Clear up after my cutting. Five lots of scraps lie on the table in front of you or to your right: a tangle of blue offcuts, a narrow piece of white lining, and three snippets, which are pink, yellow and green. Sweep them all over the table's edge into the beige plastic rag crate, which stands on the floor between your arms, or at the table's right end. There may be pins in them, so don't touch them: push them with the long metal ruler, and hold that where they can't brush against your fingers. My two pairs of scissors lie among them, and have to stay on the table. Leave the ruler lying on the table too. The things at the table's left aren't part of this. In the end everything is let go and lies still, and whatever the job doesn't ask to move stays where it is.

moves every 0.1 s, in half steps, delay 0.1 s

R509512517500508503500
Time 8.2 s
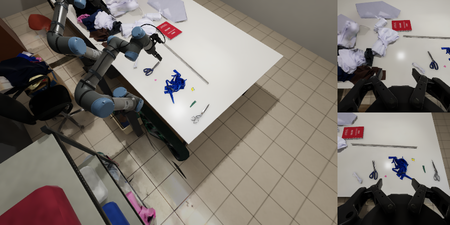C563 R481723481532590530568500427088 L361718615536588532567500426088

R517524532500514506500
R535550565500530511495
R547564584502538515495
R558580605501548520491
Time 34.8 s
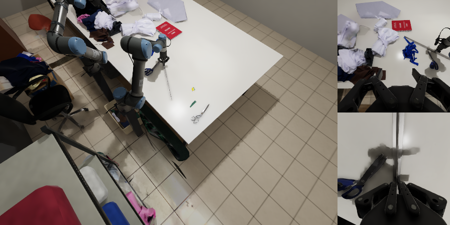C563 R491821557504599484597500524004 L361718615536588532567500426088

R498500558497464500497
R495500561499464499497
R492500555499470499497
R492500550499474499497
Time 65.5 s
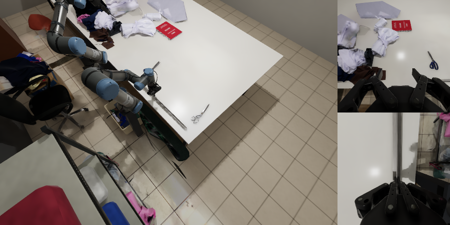C563 R470817453507599492427500432004 L361718615536588532567500426088

R499518499
R499508499
hold
hold
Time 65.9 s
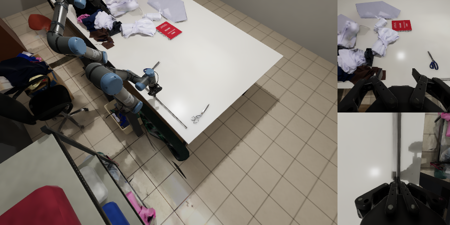C563 R471820454507599492427500432004 L361718615536588532567500426088

hold
R500500500500500500514
R500500500500500500514
R500500500500500500514
hold
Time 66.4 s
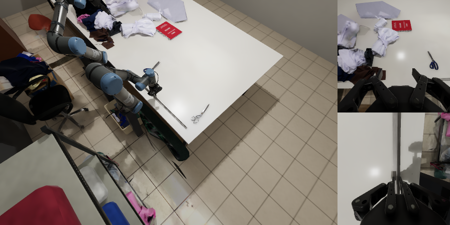C563 R471820454507599492427500432016 L361718615536588532567500426088

hold
hold
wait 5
R500478500500500500515
R500456500500500500515
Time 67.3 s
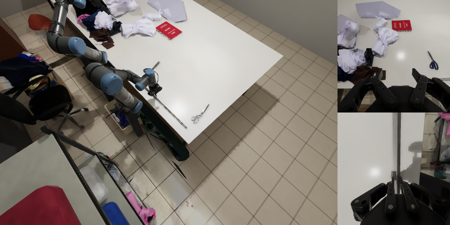C563 R471820454507599492427500432017 L361718615536588532567500426088

R500428500500500500534
R500418500500500500522
R500410500501500499540
R500412500501500499528
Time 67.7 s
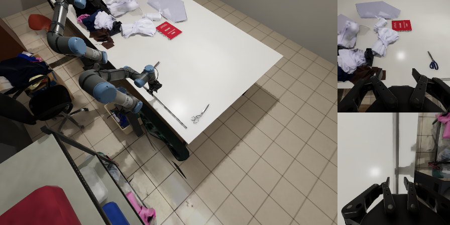C563 R471807454507599492427499432049 L361718615536588532567500426088

R500422500500500500535
R500432500500500500526
R500462500500500500514
R500484500
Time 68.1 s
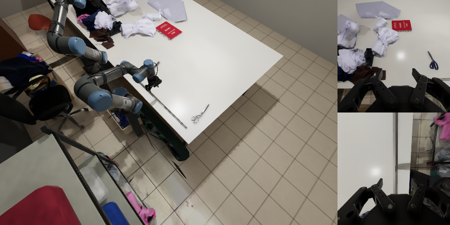C563 R471795454507599492427500432086 L361718615536588532567500426088

hold
hold
hold
hold
